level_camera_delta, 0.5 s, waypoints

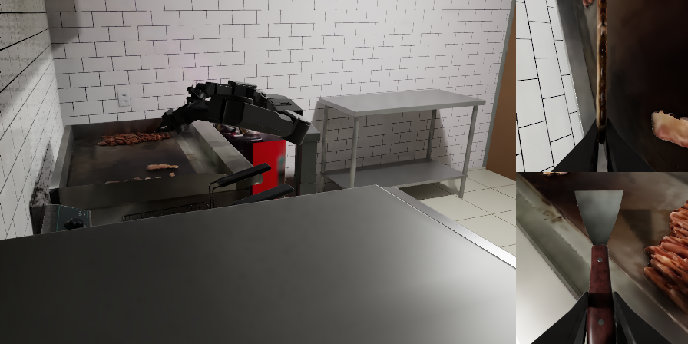R -336 512 2236, -31 65 -69, -91 0 42, 24. L -411 482 1827, -85 49 21, 49 87 -6, 6. Base. Camera 995, 0 34 94, 100 0 0

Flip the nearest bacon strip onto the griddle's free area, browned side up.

R498489529502500499476 L498489502496496494494 B500500500
